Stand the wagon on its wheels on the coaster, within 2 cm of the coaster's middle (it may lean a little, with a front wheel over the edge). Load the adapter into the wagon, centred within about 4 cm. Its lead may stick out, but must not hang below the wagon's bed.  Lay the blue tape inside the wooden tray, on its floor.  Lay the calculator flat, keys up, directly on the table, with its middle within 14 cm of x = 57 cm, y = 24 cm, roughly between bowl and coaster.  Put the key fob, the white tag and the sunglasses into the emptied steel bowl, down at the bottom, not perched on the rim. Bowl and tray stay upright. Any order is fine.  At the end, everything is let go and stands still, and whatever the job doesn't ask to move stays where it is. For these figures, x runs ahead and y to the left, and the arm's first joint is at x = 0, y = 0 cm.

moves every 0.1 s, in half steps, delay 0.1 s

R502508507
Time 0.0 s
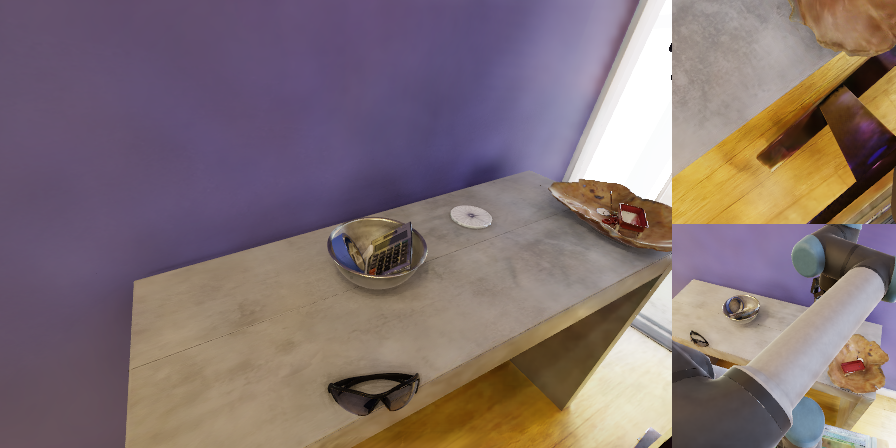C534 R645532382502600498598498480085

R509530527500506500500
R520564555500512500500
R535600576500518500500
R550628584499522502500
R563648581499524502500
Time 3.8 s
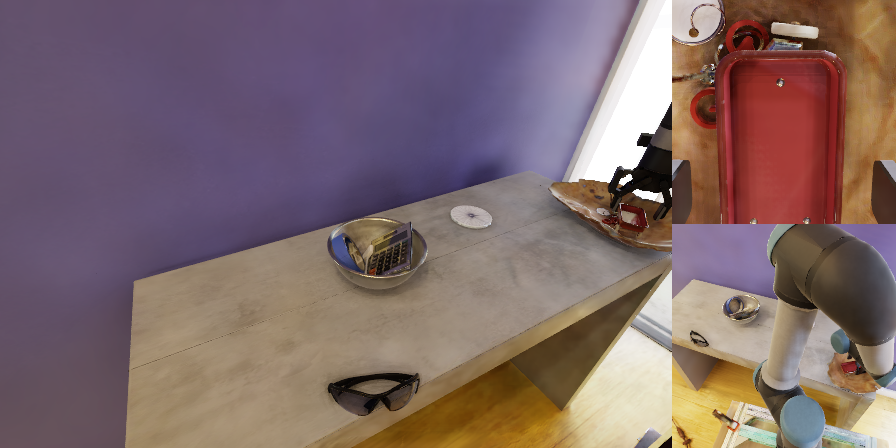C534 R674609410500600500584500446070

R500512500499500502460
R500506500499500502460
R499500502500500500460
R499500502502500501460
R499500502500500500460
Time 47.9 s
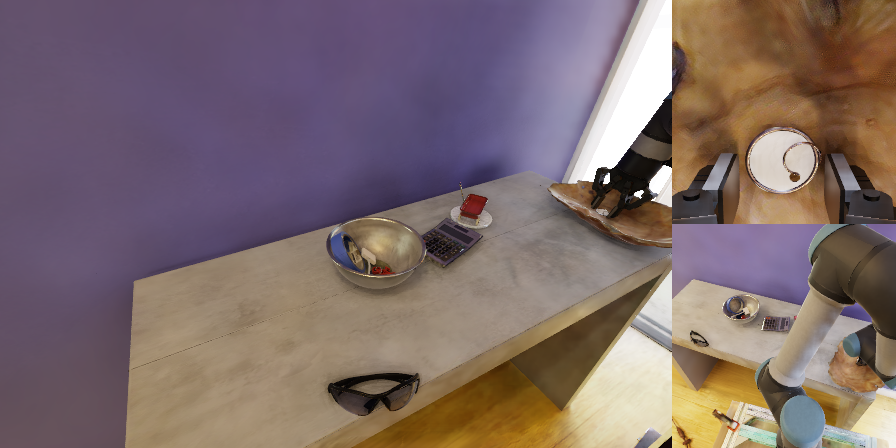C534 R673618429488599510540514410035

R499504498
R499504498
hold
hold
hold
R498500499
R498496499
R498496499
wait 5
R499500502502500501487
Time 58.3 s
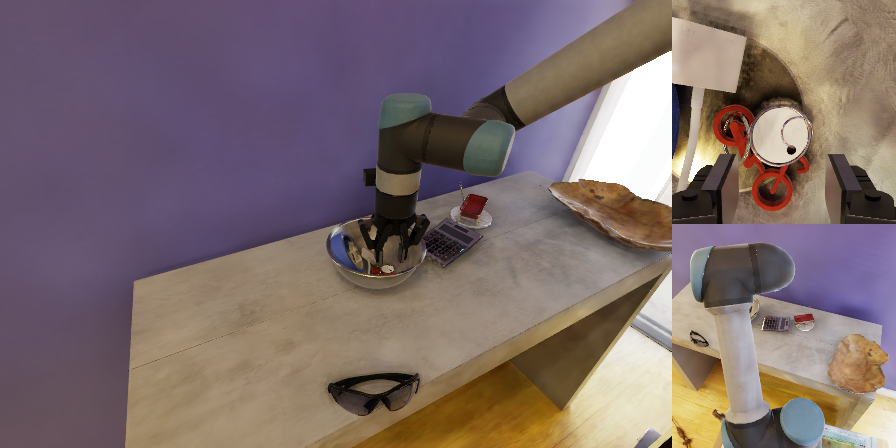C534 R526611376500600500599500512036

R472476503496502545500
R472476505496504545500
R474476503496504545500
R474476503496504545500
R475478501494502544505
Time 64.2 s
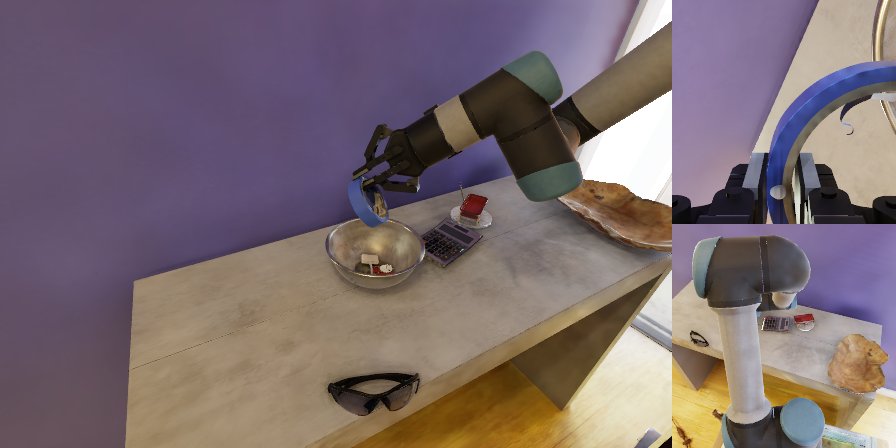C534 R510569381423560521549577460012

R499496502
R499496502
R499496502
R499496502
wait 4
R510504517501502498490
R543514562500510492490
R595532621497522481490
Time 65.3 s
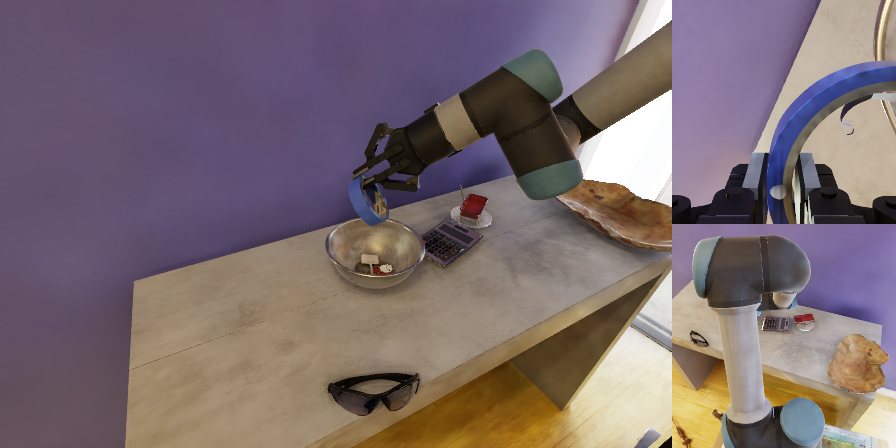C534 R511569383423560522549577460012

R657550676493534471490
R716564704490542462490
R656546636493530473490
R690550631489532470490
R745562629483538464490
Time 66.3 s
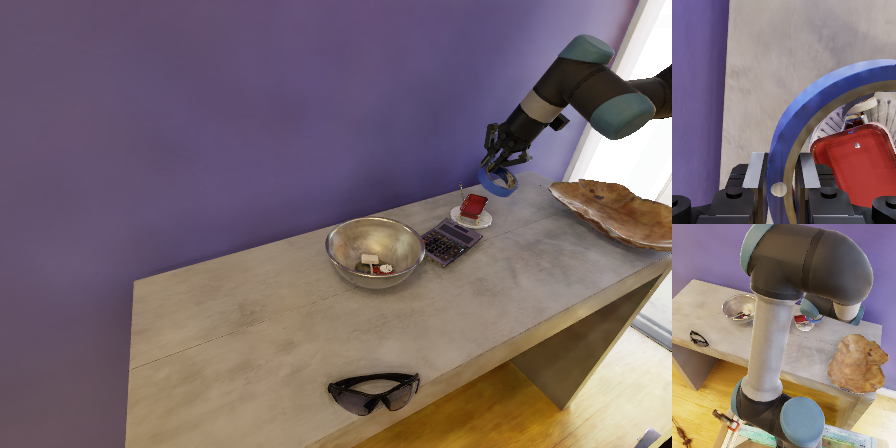C534 R602591440476592532546539421011

R742544481467530477490
R714538482472526480490
R683530459471524484490
R672528439470522488490
R707530416462528488490
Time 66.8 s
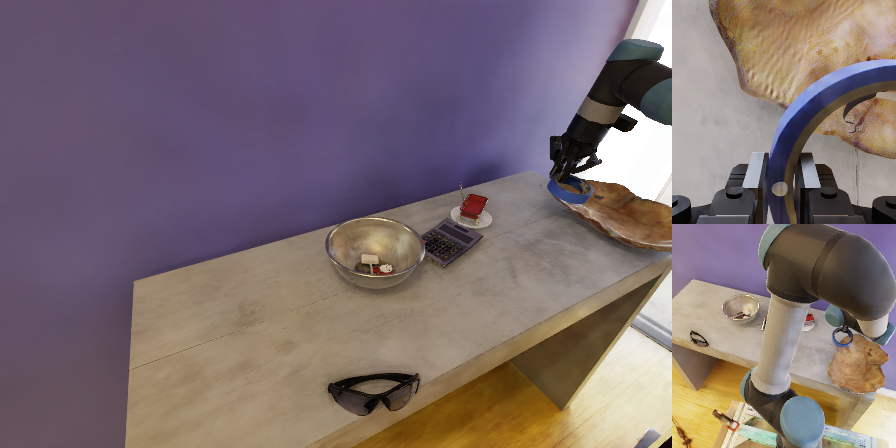C534 R647599437496599514533515407011

R647520424471520492490
R586512449483512495490
R536508475492504498490
R509504490
R500504494
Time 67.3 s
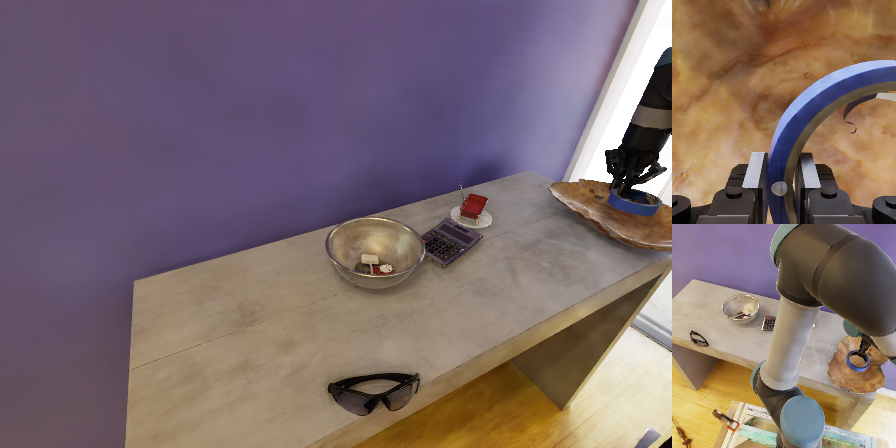C534 R673602425501600498522498402012

R500504494
R500504494
R499504496
R501504496
hold
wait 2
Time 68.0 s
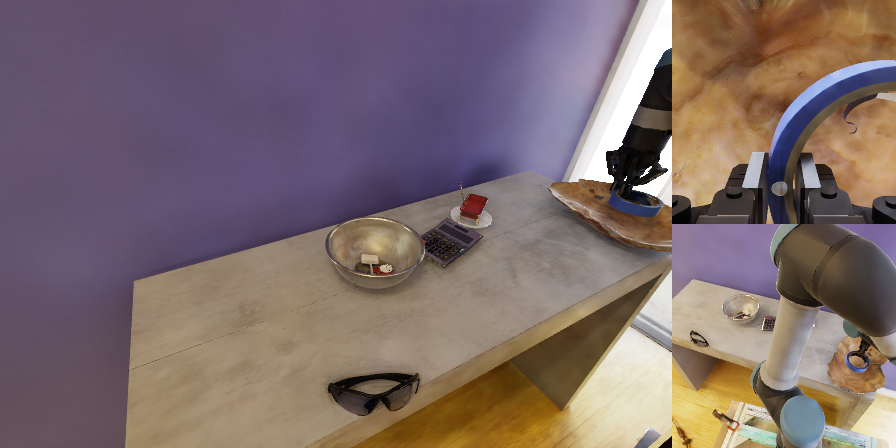C534 R673602425501600498522498402012

hold
R500512500
R500524500
R500534500
R500534500
R498534499
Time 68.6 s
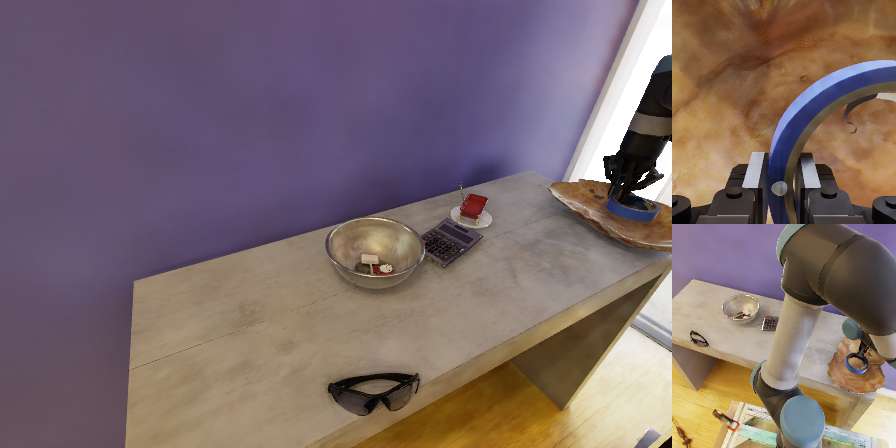C534 R673606425501600498522498402012

R498534499
R498536499
R501536498
R501526498
R499512498
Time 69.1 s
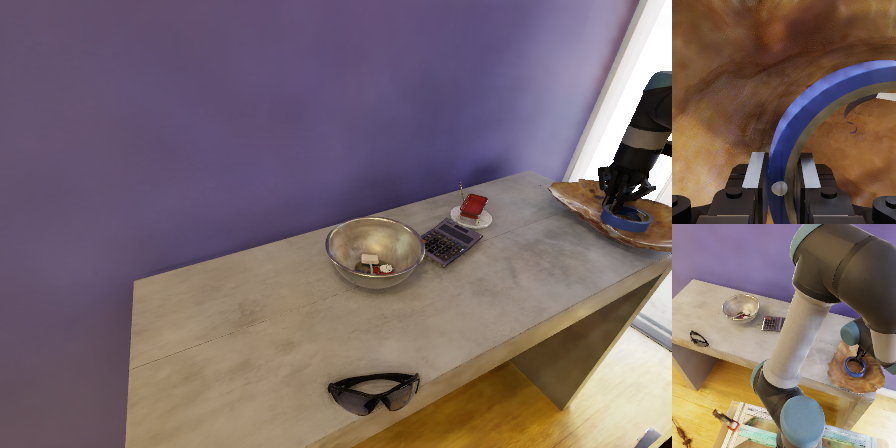C534 R673614425501600498522498402012

R498504499
R498502499500500500517
R500502500500500500517
R500500500500500500517
R500500500500500500507
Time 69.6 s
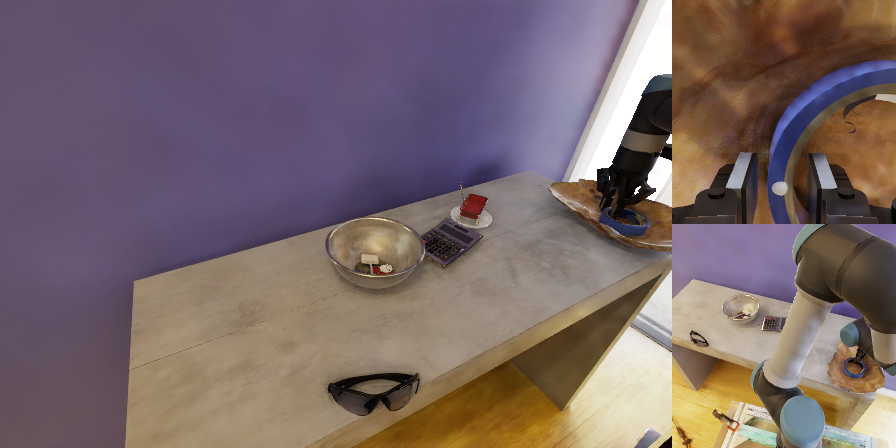C534 R673615425501600498522498402025

hold
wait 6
R500476500
R500452500
R496428499500490500500
R492424500500478500500
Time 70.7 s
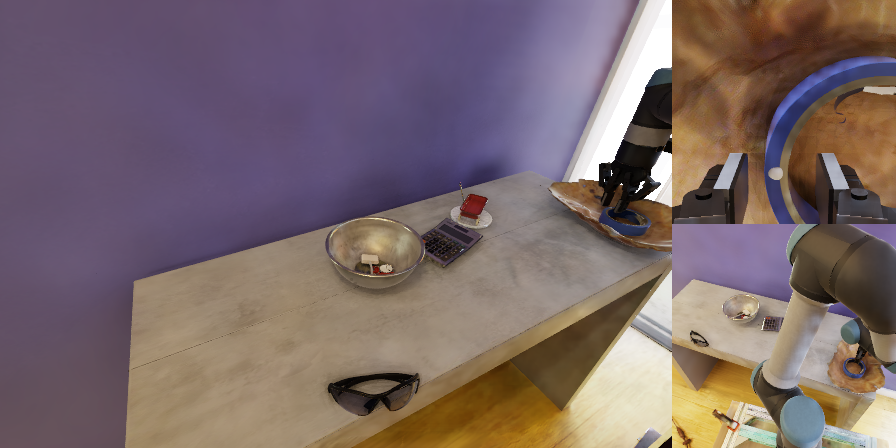C534 R673610424501600497522497403028

R480424497502468501500
R471426494502468501500
R455434490502468501500
R447442488502468501500
R463464492502478501500
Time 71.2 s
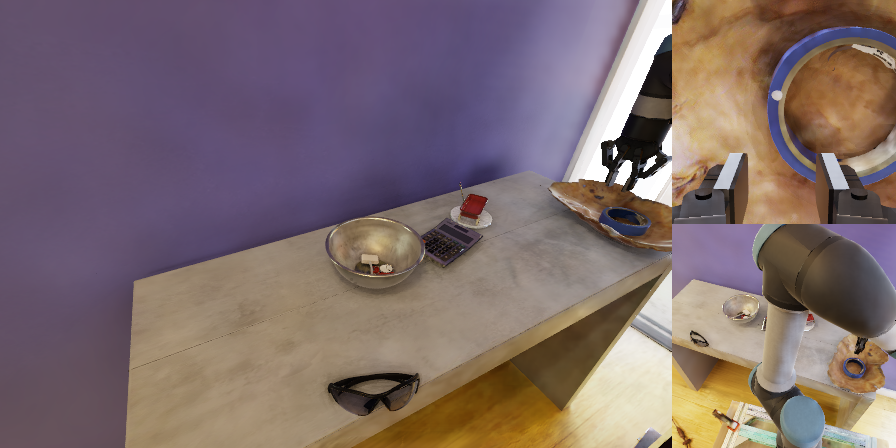C534 R667595422502600498544497410028

R484482500502490501500
R497494503
R499496504
R499496504
R499496504
R498496501
hold
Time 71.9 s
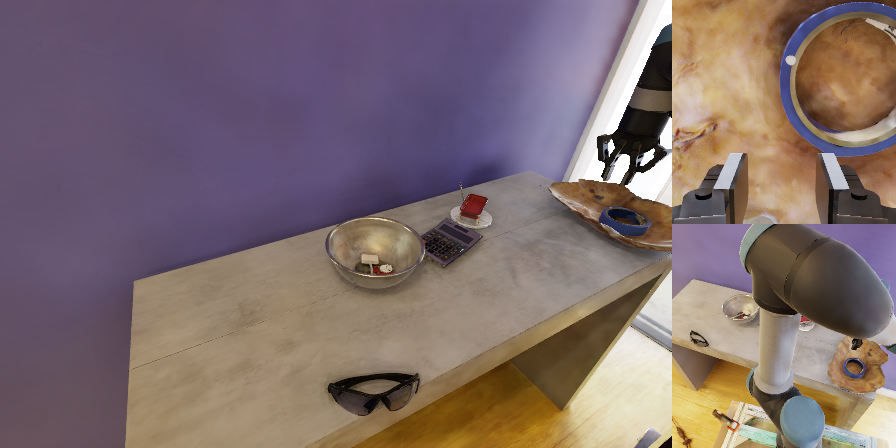C534 R663592421501600499550498413028

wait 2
R493500504
R467498514500492500500
R429498526500484500500
R386498537500474500500
R346502539500468500500
R309504533500460500500
R272508517500456500500
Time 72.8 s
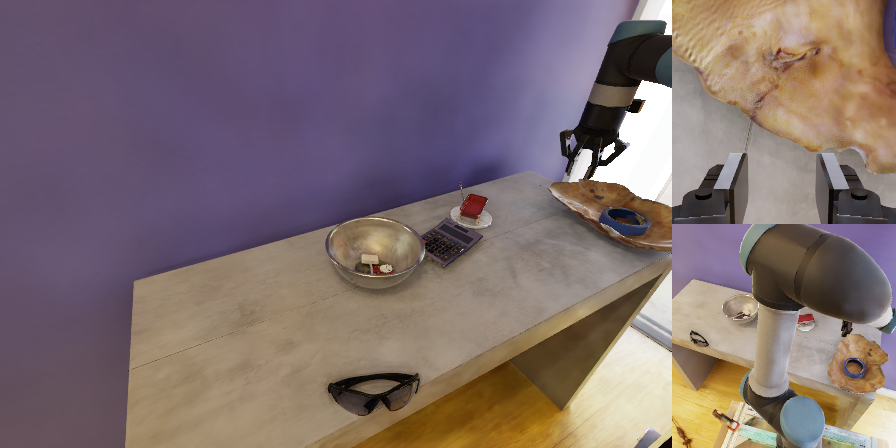C534 R641591428502600500564499423028

R244512495499452502500
R222518464499450502500
R212522430498448501500
R211528396500450500500
R223532367500450500500
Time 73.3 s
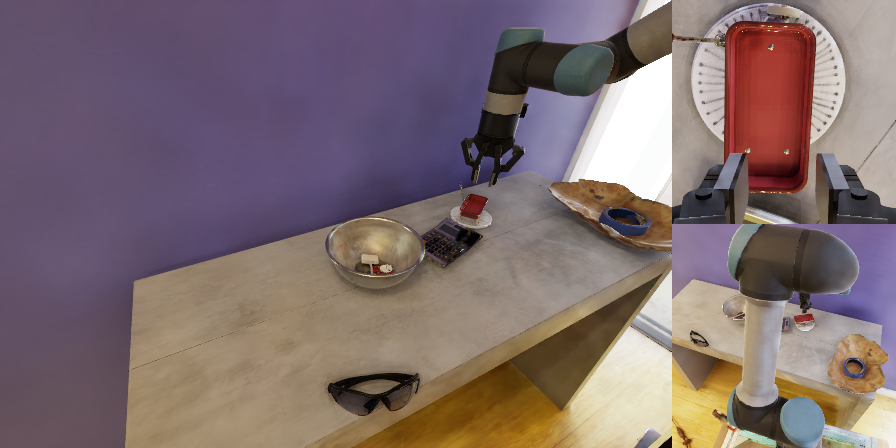C534 R581593422500600500588500453028

R245536341500454500500
R275536329498456499500
R310534330498464499500
R351532345500468500500
R393526375500478500500
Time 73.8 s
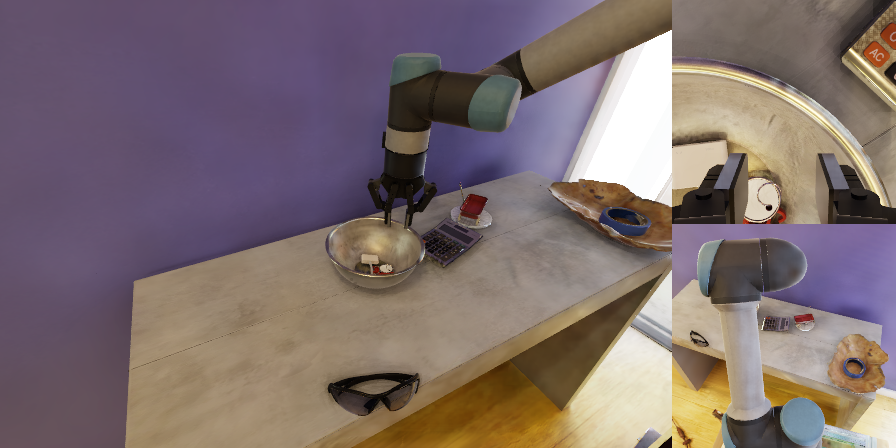C534 R528599387500600500599500485028

R439520421500486500500
R474512466
R496508491
R501506498
R501506498
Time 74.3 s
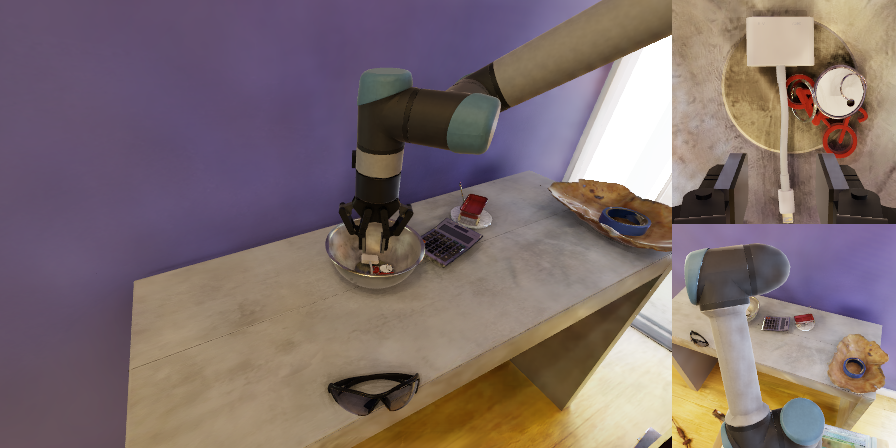C534 R517601374499600500600501493028

R501506498
R501506498
R500506500
hold
hold
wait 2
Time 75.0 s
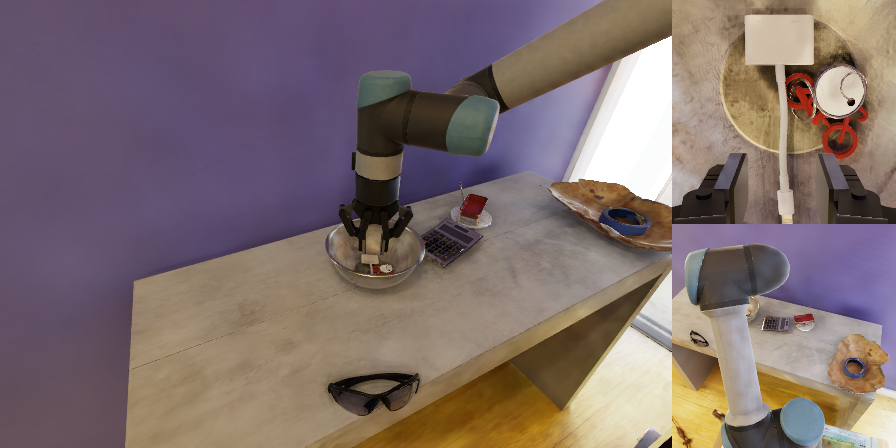C534 R517602373500600500600500493028

R500512500500498500492
R500524500500498500492
R501534498501498498493
R501534498
R502536499
R502534499
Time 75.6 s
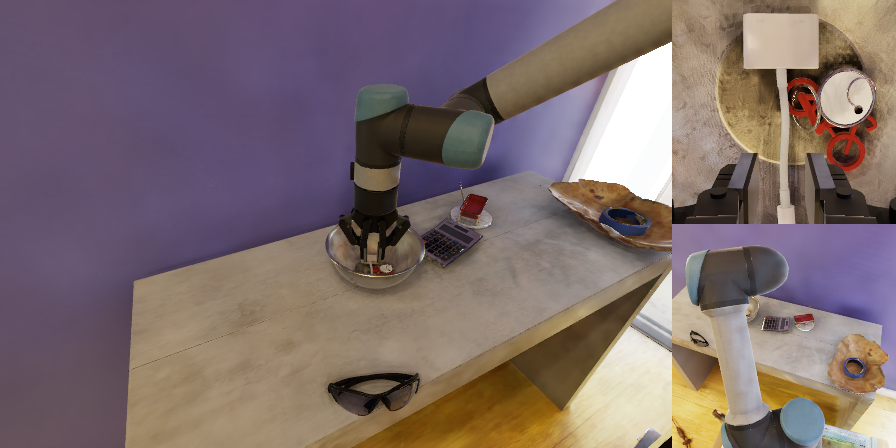C534 R517608373500600500600500494020

R502536499
R502536499498498499500
R502528499
R503518497
R504512499
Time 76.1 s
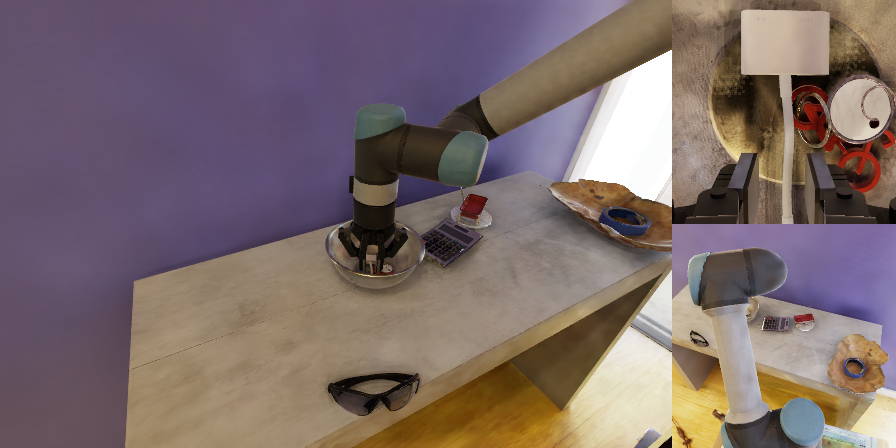C534 R516614373500600500600500495020

R504514499
R504514499
R504512499500500500480
R504508499500500500480
R504504499500500500482
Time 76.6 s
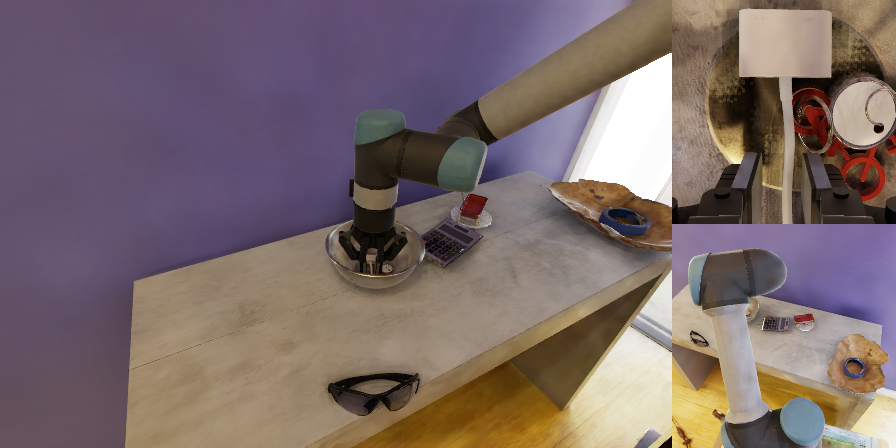C534 R517616373500600500600500495011

R504502499
R504502499
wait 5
R502488501
R502474501
R503444503
R503422505
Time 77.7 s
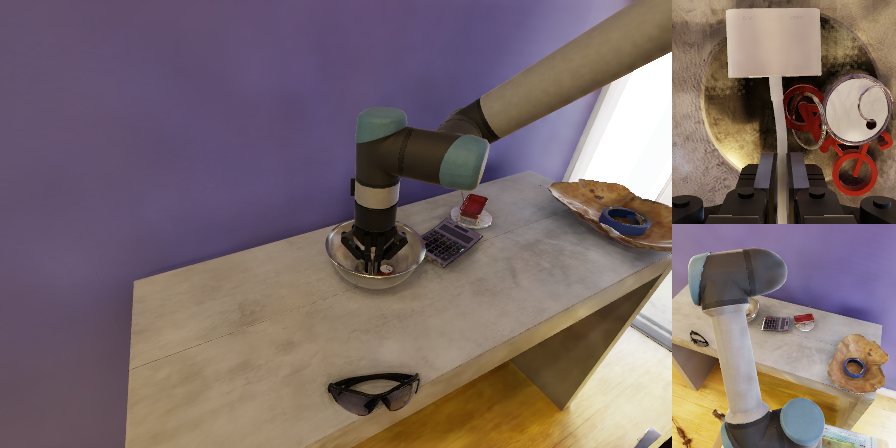C534 R517614373500600500600500495005

R509406513
R514408518
R524412527502516501496
R531416531502530501496
R522444525501528502496
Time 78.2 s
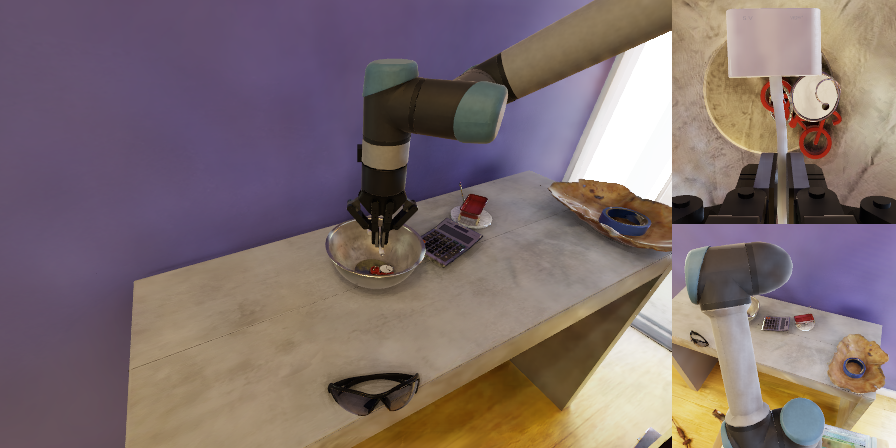C534 R521597375501600500600499491005

R511470513501512502496
R499492504
R499492504
R499492504
R499492502
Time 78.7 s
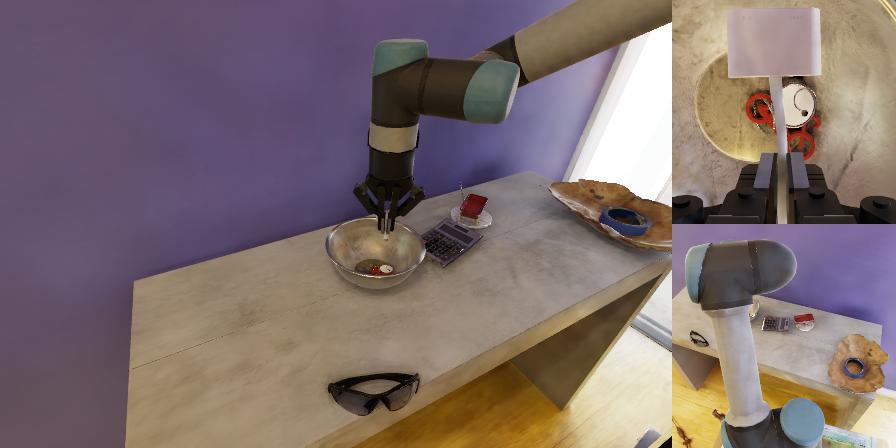C534 R523592377500600500598500482005

R499494502
R499496502
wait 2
R521502529500506500496
R584512595500518500496
R671526671500534500496
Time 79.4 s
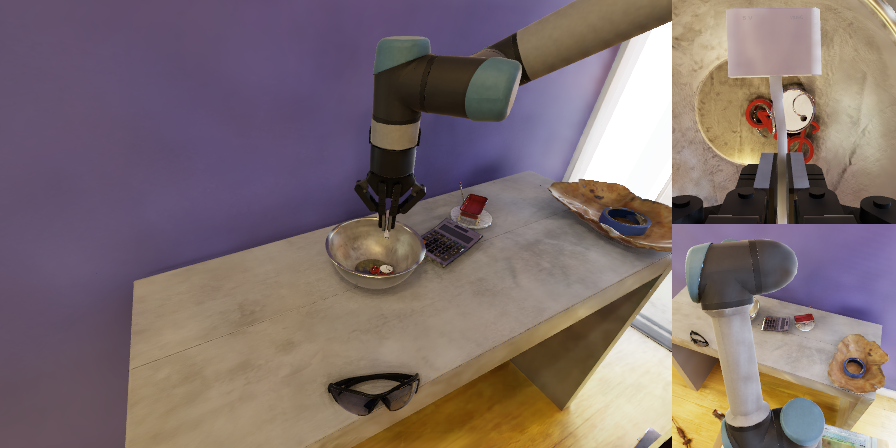C534 R525592381500600500598500480005

R746536708500546500496
R674524637500532500496
R679524611500532500496
R673522587500530500496
R683526583498532499496
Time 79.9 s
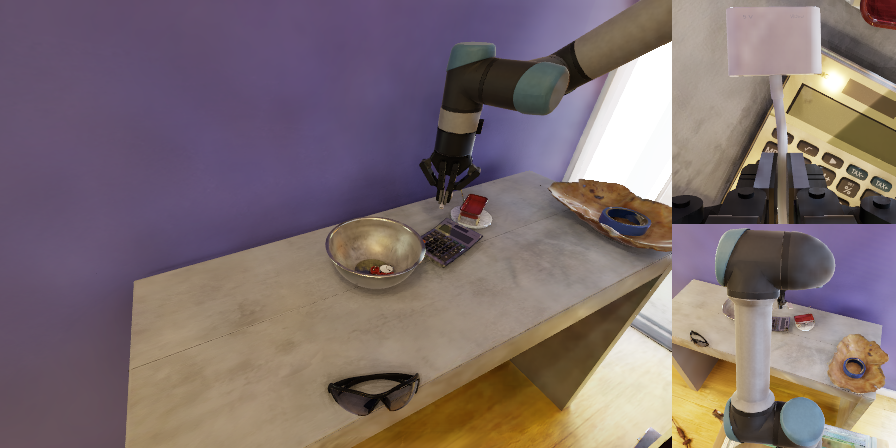C534 R567598414500600500589500455005

R586510534500516500496
R521504508
hold
hold
hold
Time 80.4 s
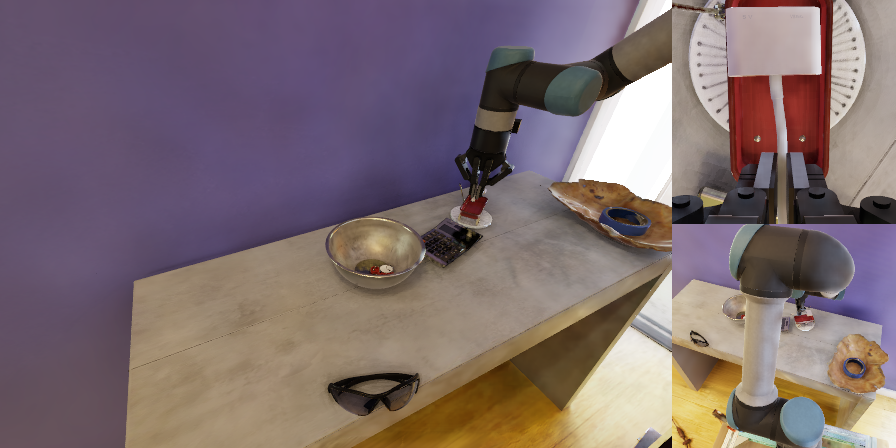C534 R584600422500600501584500445005

hold
R501514498
R501526498
R501536498
R501538496
R501538496
R503526497
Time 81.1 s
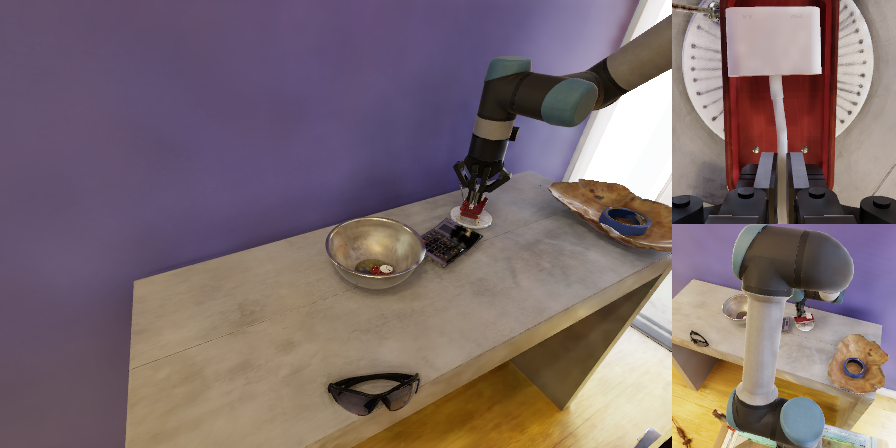C534 R584605422500600501584501445005

R501514496
R501506496
R501506498498500499514
R501506498498500499510
R501504498498500499510
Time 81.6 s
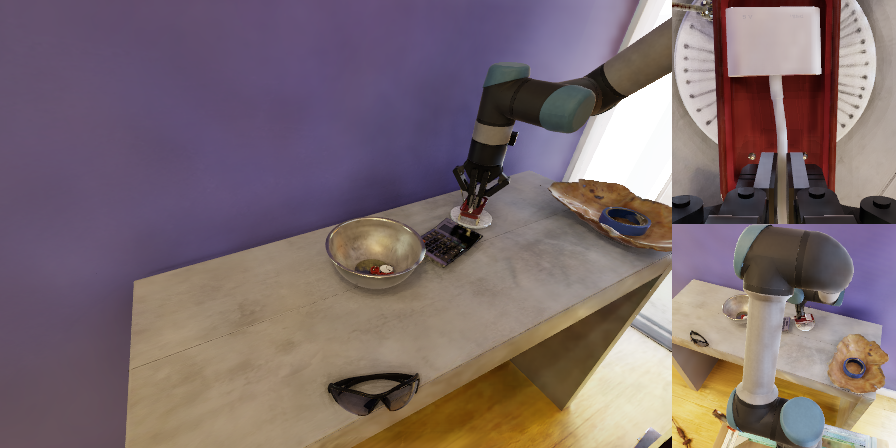C534 R584607421500600501584500445011

hold
hold
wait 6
R500484500
R500468500
R495436495500484500512
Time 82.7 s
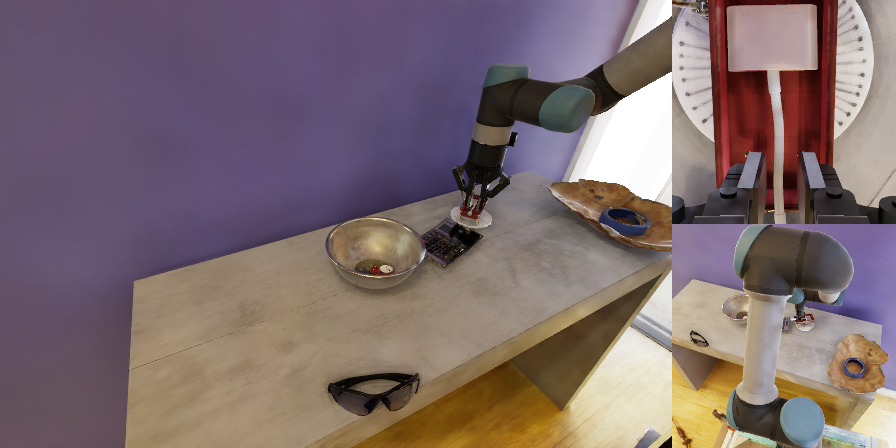C534 R584606421500600500584499445015

R491414487502468501512
R478408467502454501522
R468416452501454502512
R473450464500470500510
R488474484502488501500
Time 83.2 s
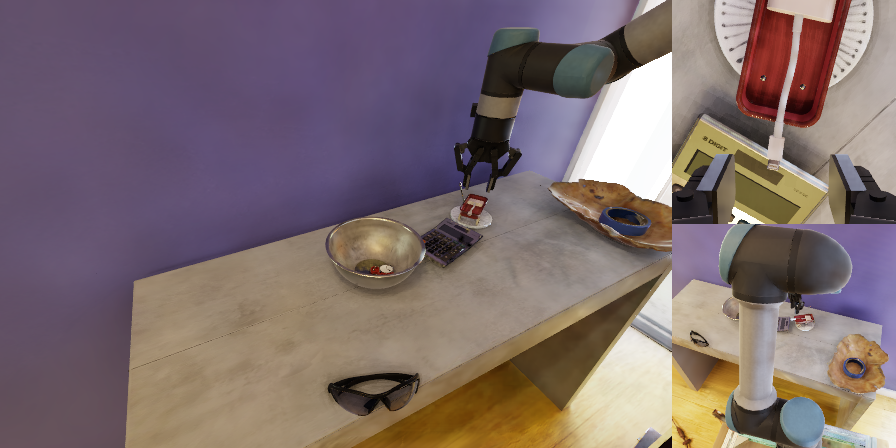C534 R580591415500600499595500468038

R498494499
R498494499
R498496499
R498496499
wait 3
R493500494500496500500
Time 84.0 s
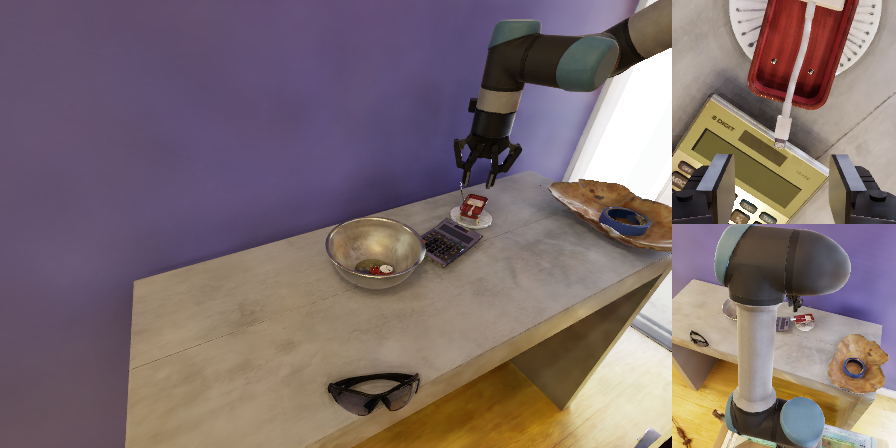C534 R579589414500600500596500471038

R472502480500484500500
R443506459500466500500
R413512439500450500500
R391518414498434499500
R372524391498422499500
R360528367500412500500
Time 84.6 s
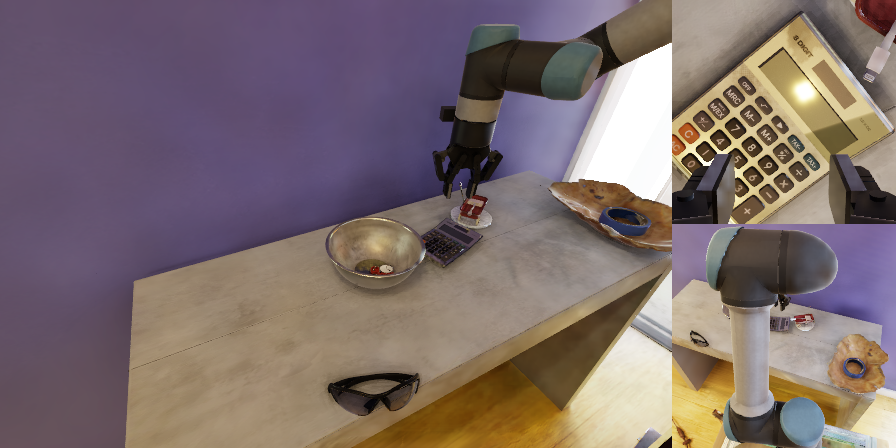C534 R563590402500600500600500505038

R358530345500406500500
R359532325500402500500
R368534308498398499500
R379536297500398500500
R397536294500400500500
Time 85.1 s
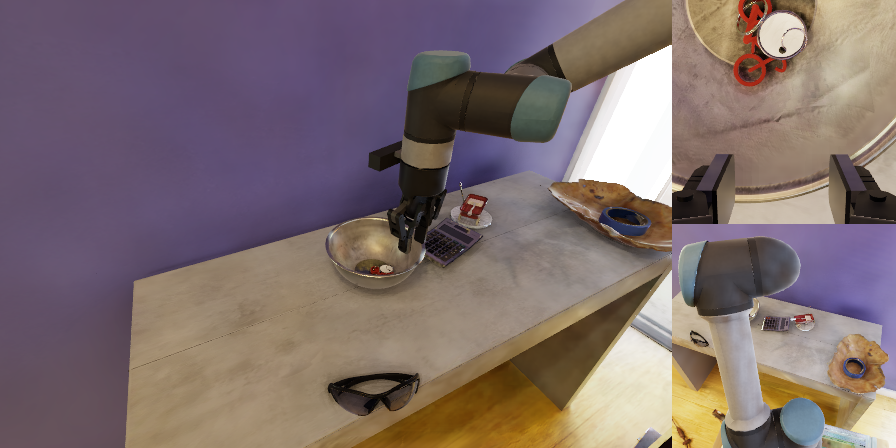C534 R532596364500600500569500572038

R413536296500408500500
R433534305499416498500
R448532324501426498500
R464528351501436498500
R477524388500452500500
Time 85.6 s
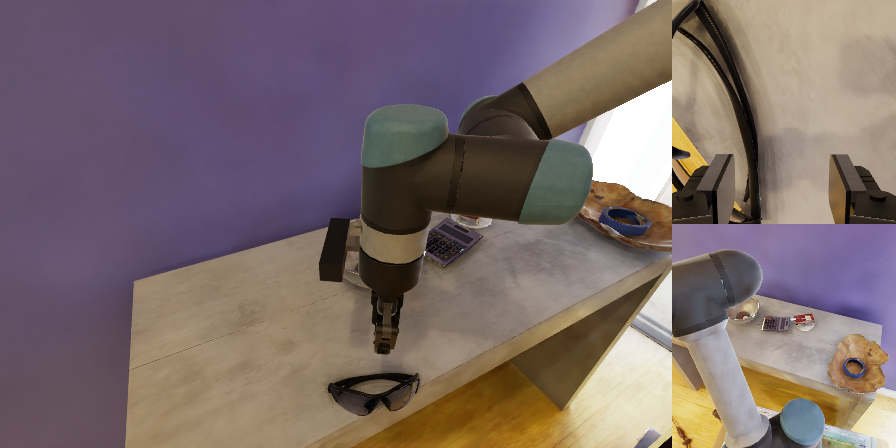C534 R515603320500600500509500600038

R488516430498470499500
R496510470498488499500
R498506491
R498506499
R500506500
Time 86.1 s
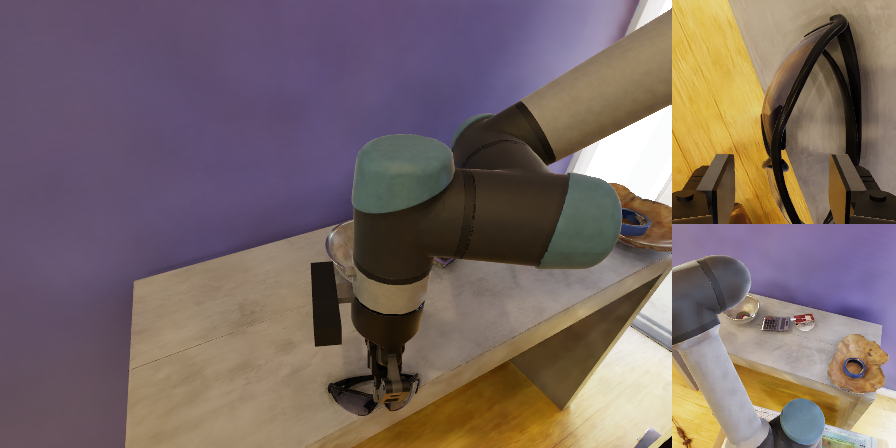C534 R513604308500600500491500600038

R500506500
R500506500
R500504500
hold
hold
hold
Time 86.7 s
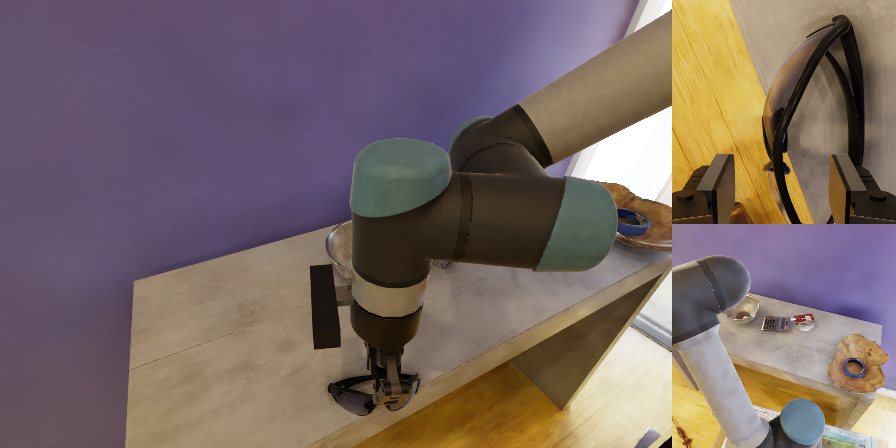C534 R513605308500600500491500600038

R501512498500504500489
R499524496500506500489
R500532494500508500490
R502522494
R501524496
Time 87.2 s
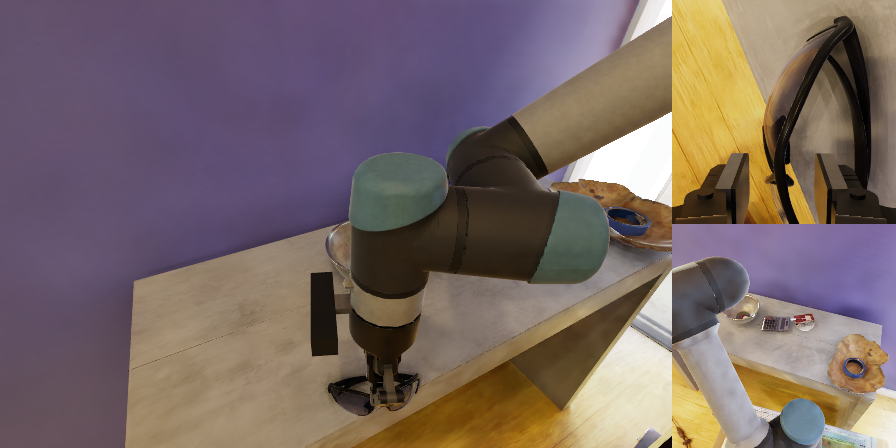C534 R512609308500600500494500600027

R503528497
R503536497
R503536497
R501524498500500500473
R503514497500500500473
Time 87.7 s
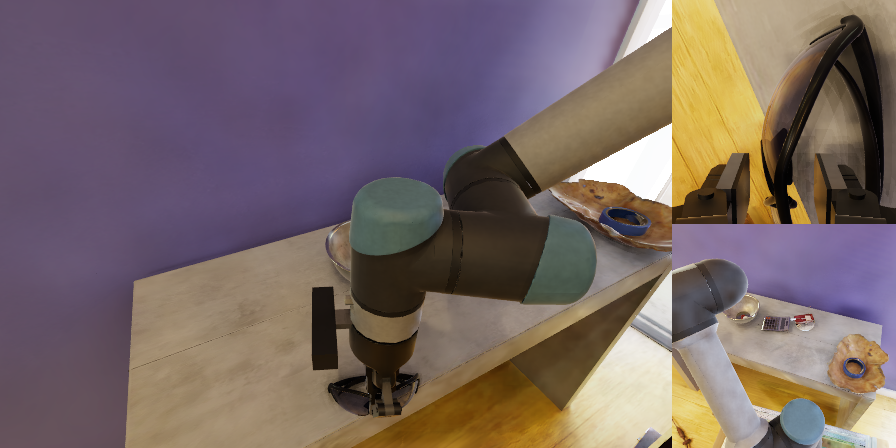C534 R512615308500600500495500600026

R503504497500500500476
R503504497501500498491
R502502499501500498494
R502502499501500498494
R502502499500500500494
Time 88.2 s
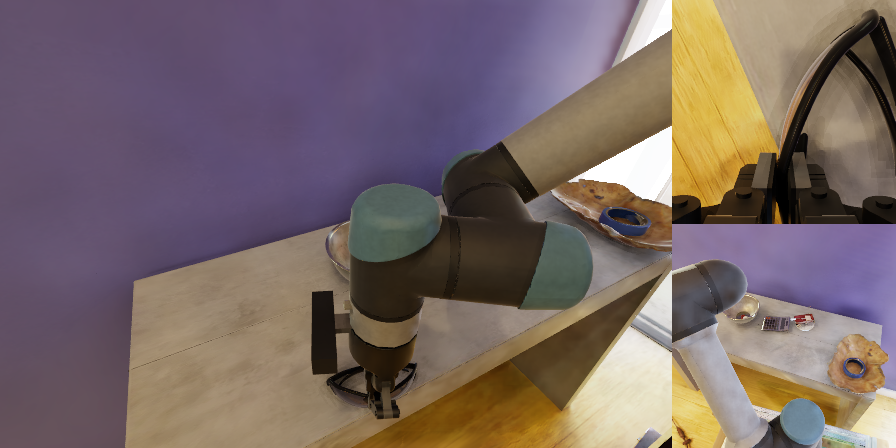C534 R512616308500600500495500600006

hold
hold
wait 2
R502488499
R502476499
R502438499
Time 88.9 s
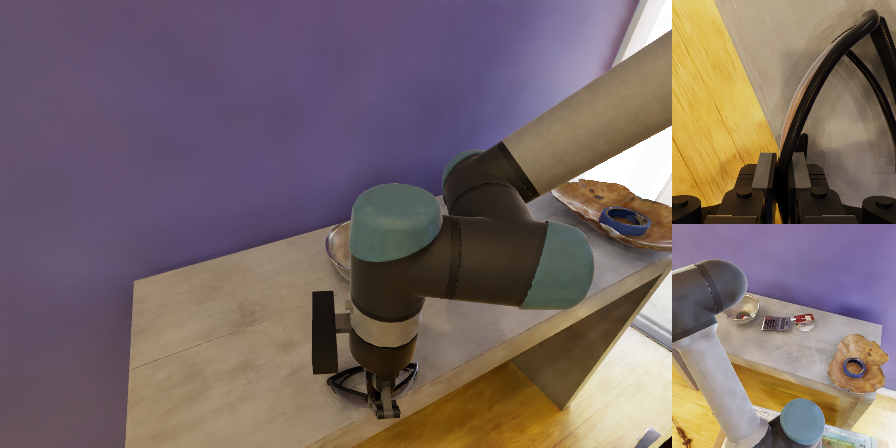C534 R512615308500600500495500600006

R498408499
R496380499
R496378499
R498396514
R500420529
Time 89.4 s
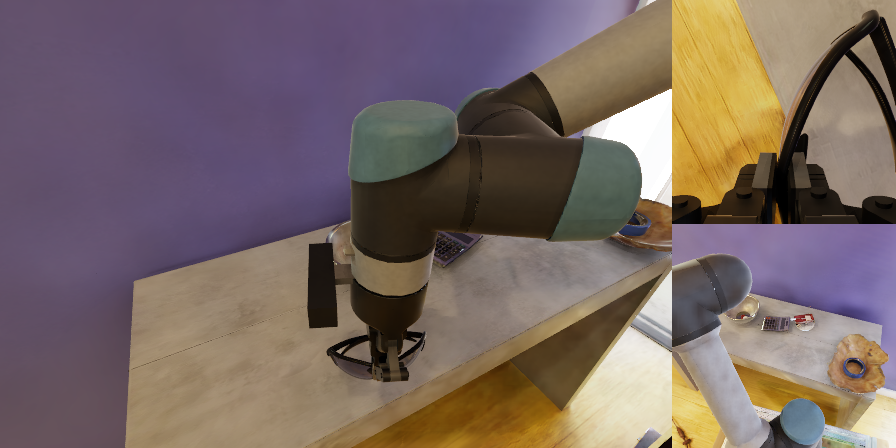C534 R513595308501600500495500600006

R499456525
R499476512
R498490501
R498490501
R498490501
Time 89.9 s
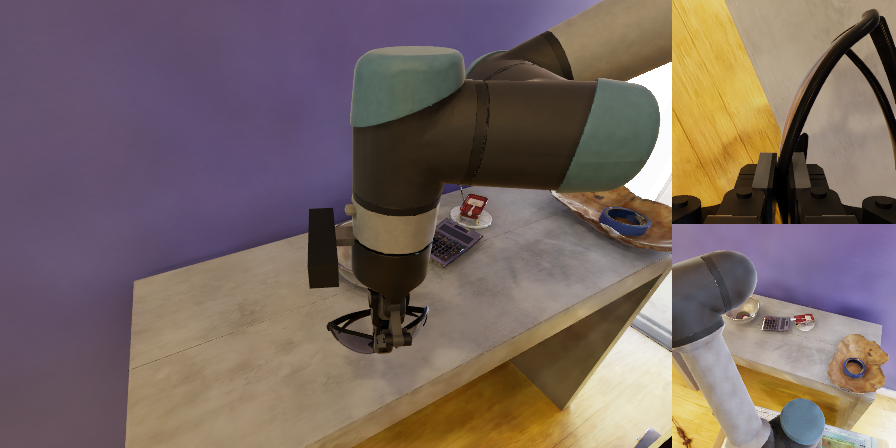C534 R513588311501600500495500600006

R498494501
R498496501
hold
hold
hold
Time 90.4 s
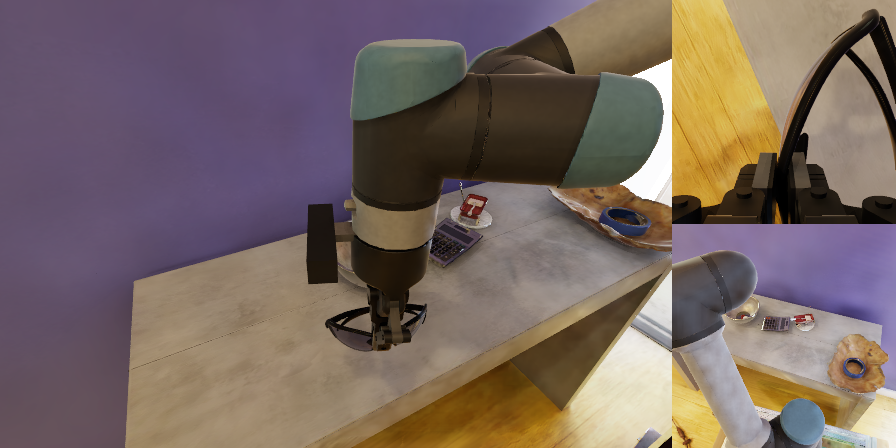C534 R513587311500600500495500600006

hold
R496504538500508500494
R490516630500524500494
R493530745500544500494
R511542818500556500494
R516532716500538500494
R528530686500534500494
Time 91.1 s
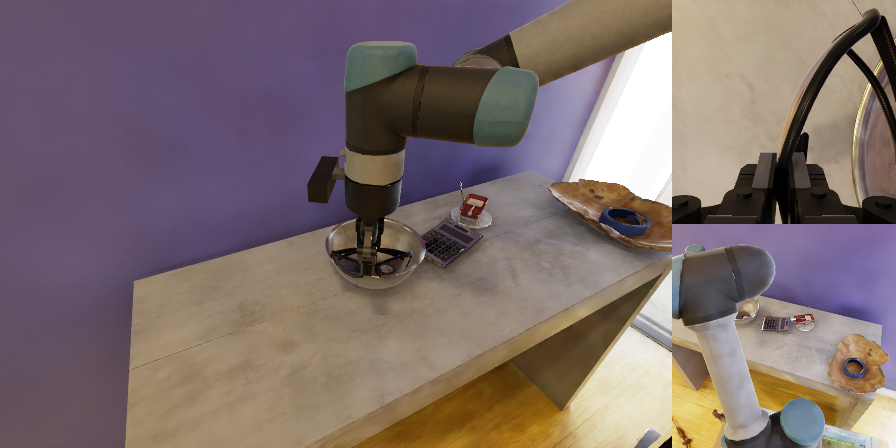C534 R513591352500600500521500598006

R527524630501524498494
R524522610499520498494
R507514527
R501510498
R502510499
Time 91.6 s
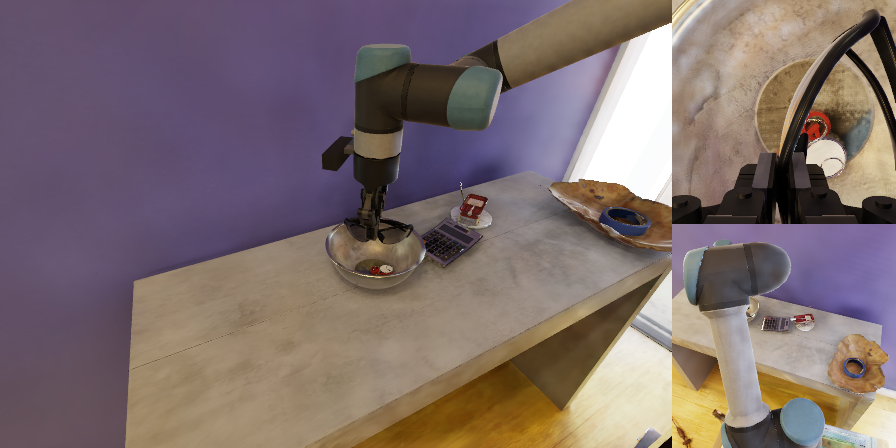C534 R516594374500600500534500594006

R502510499
R501508498
R500504500
hold
hold
